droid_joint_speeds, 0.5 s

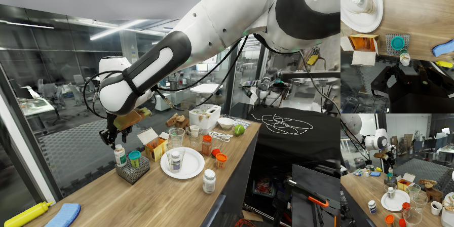R joints 11 54 8 -69 -12 135 14, 781 227 171, 21 3 -98, -13 99 0, 45. Camera 286 427 488, 64 -68 -37, -74 -67 -4

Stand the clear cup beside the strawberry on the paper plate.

[-0.32, -0.48, 0.08, -0.72, 0.08, 0.16, -0.34, 0.45]
